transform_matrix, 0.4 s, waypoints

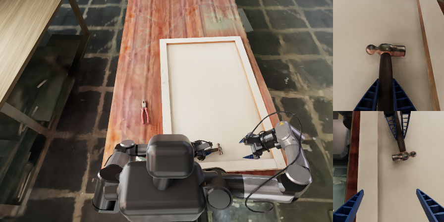R 228 -461 145, -1 48 -88, 100 3 0, 86. L 259 -290 29, 15 -84 -53, -98 -18 0, 19. Camera -110 -23 1200, 50 0 -87, -1 -100 -1
right matrix: -0.024 1.000 -0.015 0.228 0.876 0.028 0.481 -0.461 0.481 -0.001 -0.877 0.145; gripper: 0.086
left matrix: 0.092 -0.984 0.153 0.259 -0.519 -0.179 -0.836 -0.290 0.850 -0.002 -0.527 0.029; gripper: 0.019

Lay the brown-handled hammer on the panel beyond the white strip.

right matrix: -0.025 1.000 -0.014 0.228 0.878 0.029 0.478 -0.461 0.479 0.000 -0.878 0.145; gripper: 0.085
left matrix: 0.093 -0.984 0.149 0.256 -0.515 -0.176 -0.839 -0.294 0.852 0.001 -0.524 0.024; gripper: 0.000
